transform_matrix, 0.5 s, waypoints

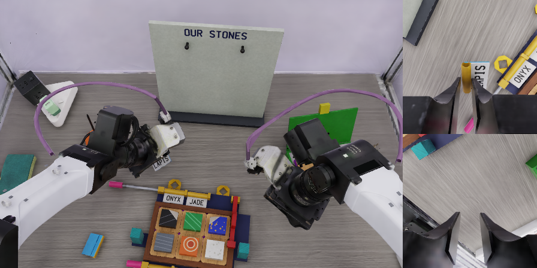R 249 -193 155, 14 21 -97, 82 -58 -1, 26. L 416 103 103, 49 -57 -66, -86 -43 -27, 12. Camera -11 2 861, 54 -1 -84, -1 -100 1
right matrix: 0.559 0.817 0.141 0.249 0.789 -0.576 0.215 -0.193 0.257 -0.008 -0.966 0.155; gripper: 0.026
left matrix: 0.132 -0.864 0.486 0.416 -0.703 -0.427 -0.569 0.103 0.699 -0.266 -0.664 0.103; gripper: 0.012

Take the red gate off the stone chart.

right matrix: 0.880 0.436 0.187 0.263 0.421 -0.900 0.115 -0.145 0.218 -0.022 -0.976 0.121; gripper: 0.027
left matrix: 0.053 -0.670 0.741 0.455 -0.391 -0.696 -0.602 0.171 0.919 -0.258 -0.299 0.151; gripper: 0.000
